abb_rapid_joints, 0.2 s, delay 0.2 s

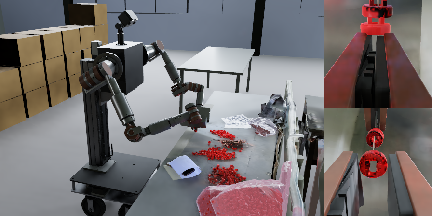R joints -58 64 75 -85 76 91 -61, 596 -149 134, -7 71 -70, 100 9 -1, 12. L joints -124 -93 142 -82 -40 61 20, 589 -72 87, 6 -71 -71, -100 -9 0, 1. Torso joints 481. Base. Head 0 50. Camera 957 -1797 866, -30 89 -34, 95 32 0
T_ROB_R: MoveAbsJ [-57.6,64.3,74.9,-85.3,75.8,90.9,-61.4], vmax, fine, tool0;
T_ROB_R: g_MoveTo 12.3;
T_ROB_L: MoveAbsJ [-123.8,-93.3,141.7,-82.2,-40.5,61.0,20.2], vmax, fine, tool0;
T_ROB_L: g_MoveTo 1.0;
Set_torso [481.2];
Set_base [0.0,0.0,0.0];
Set_head [0.0,50.0];

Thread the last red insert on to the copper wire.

T_ROB_R: MoveAbsJ [-57.9,65.3,74.3,-84.7,74.9,89.9,-61.8], vmax, fine, tool0;
T_ROB_R: g_MoveTo 0.0;
T_ROB_L: g_MoveTo 0.0;
Set_head [0.0,49.9];
